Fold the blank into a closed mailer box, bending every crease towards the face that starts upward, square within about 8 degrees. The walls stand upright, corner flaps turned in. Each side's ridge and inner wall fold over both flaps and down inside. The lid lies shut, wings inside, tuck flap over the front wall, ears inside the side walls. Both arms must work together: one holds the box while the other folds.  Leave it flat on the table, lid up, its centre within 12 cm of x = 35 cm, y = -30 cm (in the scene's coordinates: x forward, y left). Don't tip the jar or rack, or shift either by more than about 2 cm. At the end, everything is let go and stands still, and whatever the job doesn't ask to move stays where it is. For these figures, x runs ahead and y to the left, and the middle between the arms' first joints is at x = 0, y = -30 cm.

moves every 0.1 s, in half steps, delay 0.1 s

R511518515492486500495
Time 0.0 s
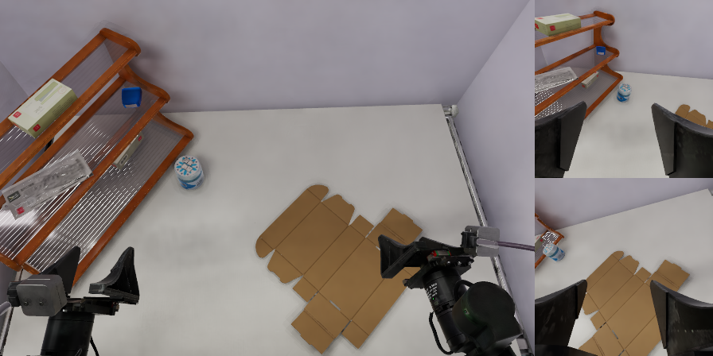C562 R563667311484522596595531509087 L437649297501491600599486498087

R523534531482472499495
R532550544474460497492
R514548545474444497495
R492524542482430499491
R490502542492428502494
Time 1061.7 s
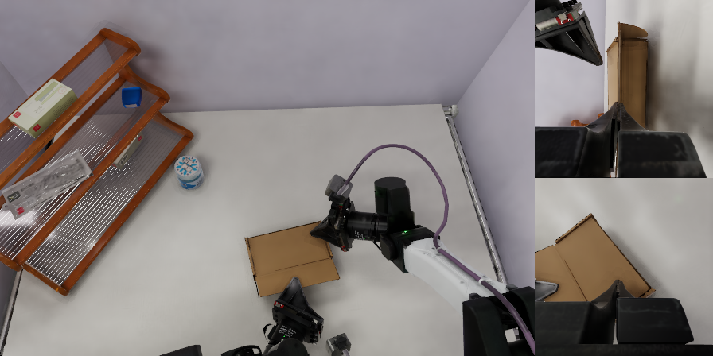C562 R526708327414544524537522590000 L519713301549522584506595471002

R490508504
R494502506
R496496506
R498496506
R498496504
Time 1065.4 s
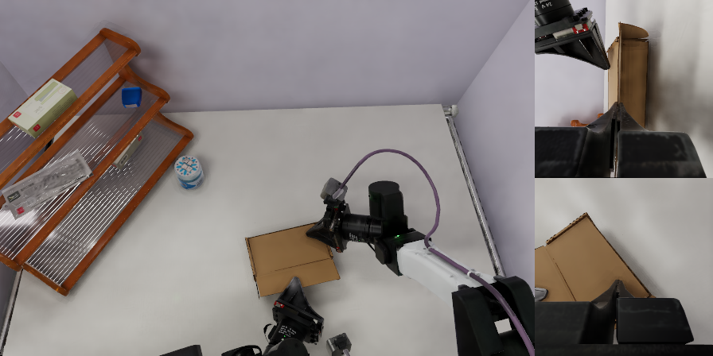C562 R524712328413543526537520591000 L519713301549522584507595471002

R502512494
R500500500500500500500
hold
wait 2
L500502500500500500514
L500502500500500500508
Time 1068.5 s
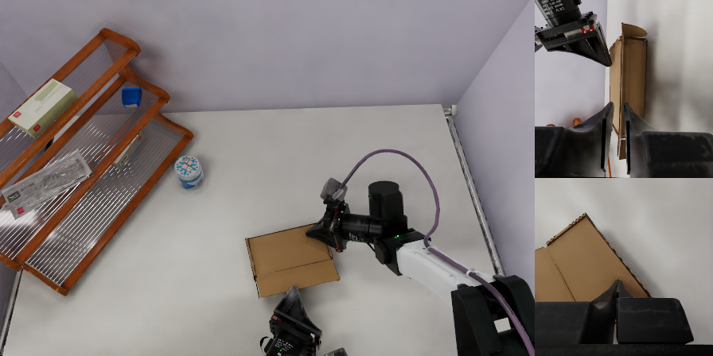C562 R524712328413543526537520591000 L518711294551521583507595471016

L471494485
L467494480
L469490479
L471492483
L475494487
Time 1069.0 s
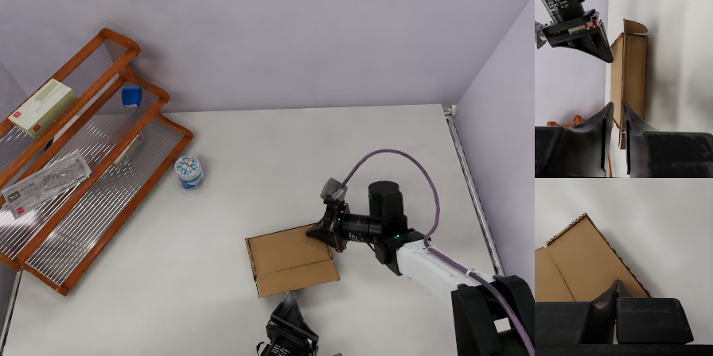C562 R524712328413543526537520591000 L517710292551521584508595471016

L474500493
L476502493
L476500495
L478500495
L482498495
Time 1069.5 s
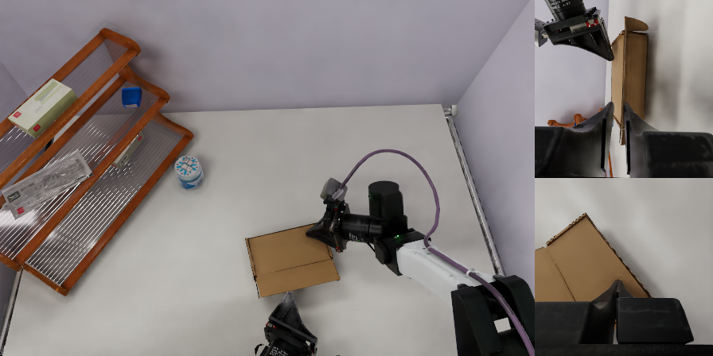C562 R524712328413543526537520591000 L515709291550521584508595471016

L490498498
L494502498
L498504500
hold
hold
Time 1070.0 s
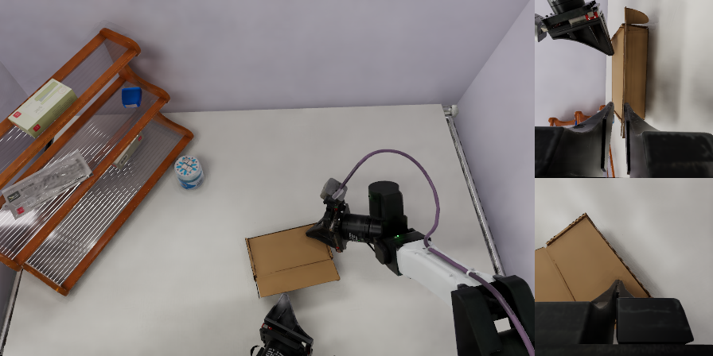C562 R524712328413543526537520591000 L513709291549522584507595471016

hold
L500498500491496486500
L498496502483490471500
L498492502478486459500
L498488504474484453500
L498490504472482451500
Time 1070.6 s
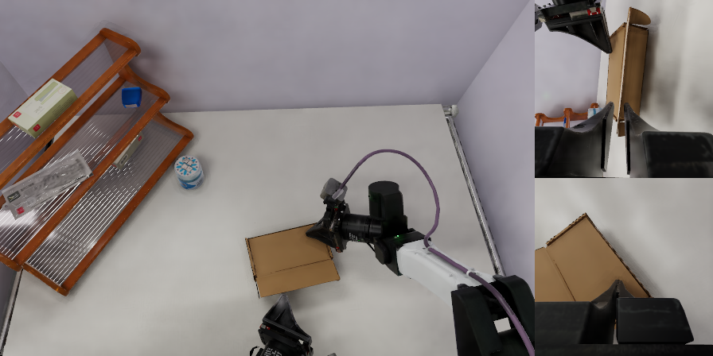C562 R524712328413543526537520591000 L513709290548523584518592465016

L498490504470482449500
L498490508470480449495
L498490510470478447495
L499490512470478447495
L502488510470478447500
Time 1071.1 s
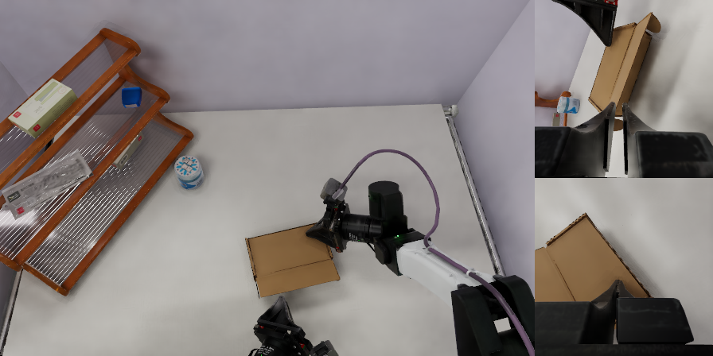C562 R524712328413543526537520591000 L512708289546524585547575454011

L503486512470480447500
L505482512472480445500
L507482512472480445500
L510482508471480445500
L510482508471482445500
